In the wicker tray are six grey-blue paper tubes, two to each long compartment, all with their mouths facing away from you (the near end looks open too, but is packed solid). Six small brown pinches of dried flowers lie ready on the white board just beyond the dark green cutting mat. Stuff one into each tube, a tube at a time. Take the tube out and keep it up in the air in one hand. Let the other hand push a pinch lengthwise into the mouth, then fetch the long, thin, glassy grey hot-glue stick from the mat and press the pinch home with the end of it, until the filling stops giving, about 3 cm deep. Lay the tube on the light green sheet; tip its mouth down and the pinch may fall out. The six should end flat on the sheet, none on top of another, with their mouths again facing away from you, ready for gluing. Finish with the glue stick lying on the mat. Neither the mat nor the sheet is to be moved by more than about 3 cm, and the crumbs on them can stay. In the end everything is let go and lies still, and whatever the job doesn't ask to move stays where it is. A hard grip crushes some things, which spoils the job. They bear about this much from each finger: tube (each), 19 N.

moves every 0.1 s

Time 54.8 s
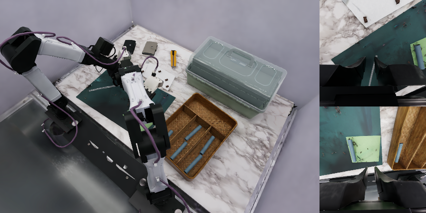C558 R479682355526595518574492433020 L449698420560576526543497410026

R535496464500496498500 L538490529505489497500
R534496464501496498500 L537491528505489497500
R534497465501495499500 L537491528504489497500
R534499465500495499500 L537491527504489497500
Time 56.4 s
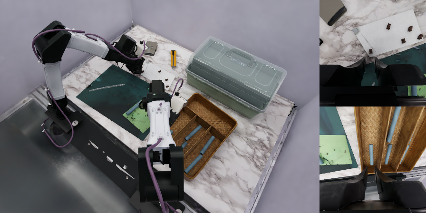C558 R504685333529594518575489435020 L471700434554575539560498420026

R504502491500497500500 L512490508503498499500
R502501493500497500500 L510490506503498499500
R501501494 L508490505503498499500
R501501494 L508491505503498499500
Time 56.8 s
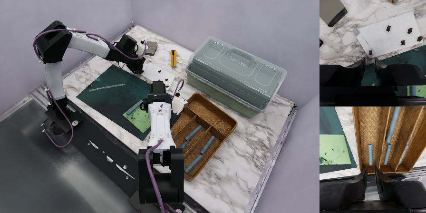C558 R504685332529594518576489436020 L471700434554574539561498420026

R501501494 L508491505503499499500
R501501494 L507492505
R501501495 L504495503
R501500497 L501499502
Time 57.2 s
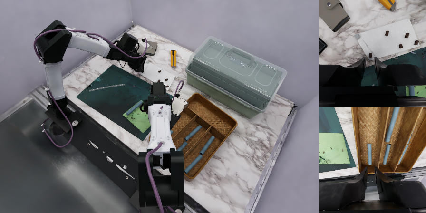C558 R504685331529594518577489437020 L474698436555572542561499421026

hold
hold
hold
hold
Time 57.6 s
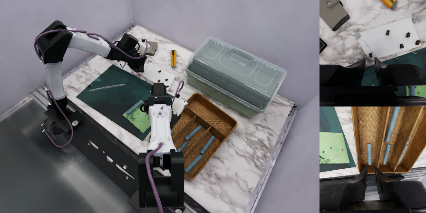C558 R505685331528594518577489438020 L473698436554573542561500421026

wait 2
R499515497500500500505 L501503500
R499529494500500500505 L501507500
R499535492499501499500 L501510500
R499532498 L502511500
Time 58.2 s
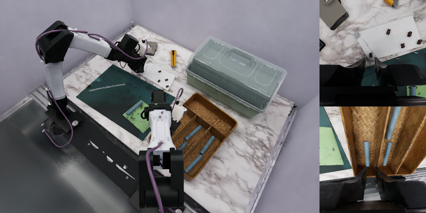C558 R505693326528595515577487438025 L473700436553574541561500421026

R499526507503500499500 L502509501500501499500
R499524509503501499500 L502508501
R500523507 L502507500
R500519506 L501506501
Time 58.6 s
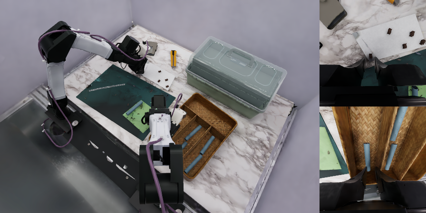C558 R505700327528594517577488438025 L474702436553574541561500421026

R500515506 L501505501
R500513505 L500505500501502499500
R500512506 L499506499
R500512506 L498506499
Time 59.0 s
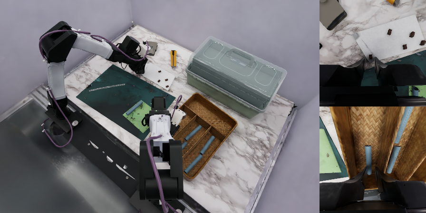C558 R504703328528594518577489437025 L474702436554573541561500421026

R500512507 L498508498
R500510505 L497509497
R501508503 L496509497
R501505502 L495509496
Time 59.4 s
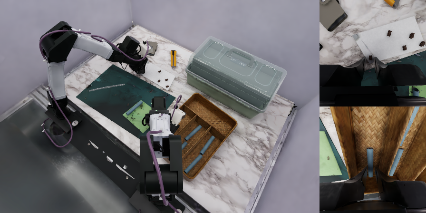C558 R504705330528594519577490437025 L475702437554573542561500421026

R501504501 L495508496
R500504500 L495509496
R500504499 L495509496
R500503499 L495508496
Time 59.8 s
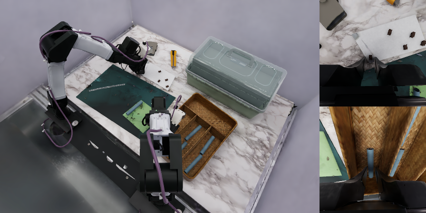C558 R504706330528594518577489437025 L474704436554573542561500421026

L497505498
L499502499
R502499501
hold
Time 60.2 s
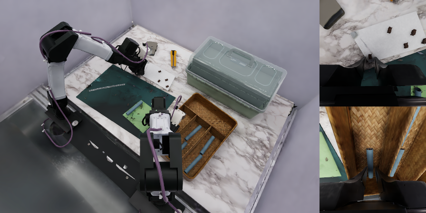C558 R505706330529594517577488437025 L474704435555573541560500420026

hold
hold
hold
hold
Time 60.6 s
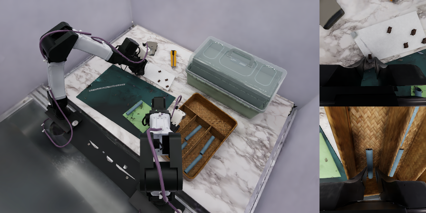C558 R505706330529594517576488437025 L474704435555573541560500420026

R500499501500499500494 L499500500500499500494
R499499501500499500494 L499500500500499500494
R499499501500499500488 L499500500500499500488
R499499501501499500489 L500499501500499500489
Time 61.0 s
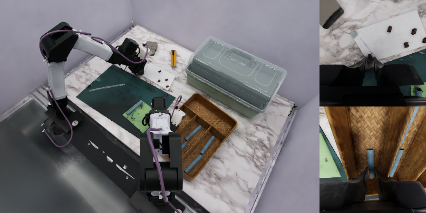C558 R505706330529594517576488437017 L473705435555573540560500420016

R499499501500499500490 L500499501500499500490
R499499501500499500491 L500499501500499500493
R499499501500499501494 L500499501500499500494
R500499501500500500494 L500499501500499500495
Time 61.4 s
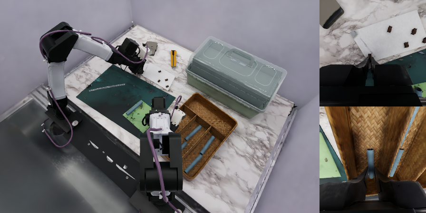C558 R505706330529594517576488437016 L473705435555573540560500420004

R500499501501500501504
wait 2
R500492501 L501491501500500499504
R500484501 L501484501
R500470501 L500477500503505504500
R500456501 L502469500506510508500
